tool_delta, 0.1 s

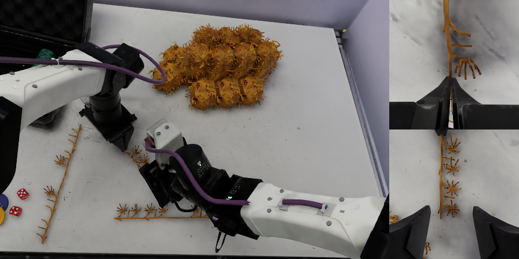R 18 671 251, -53 64 56, 72 -1 70, 55. L -79 699 330, -1 100 -1, 73 1 69, 3. Camera 717, 11 87 48, 99 -13 0

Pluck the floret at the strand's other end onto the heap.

R500501503500500500500 L500500500500500500497
